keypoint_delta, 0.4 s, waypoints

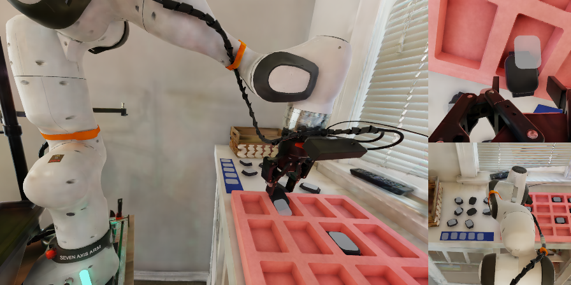R 191 225 404, -7 99 13, -94 -2 -34, 62. Camera 286, 2 26 97, 100 -7 0

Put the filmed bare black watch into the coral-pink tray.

R497513501502498500510502504
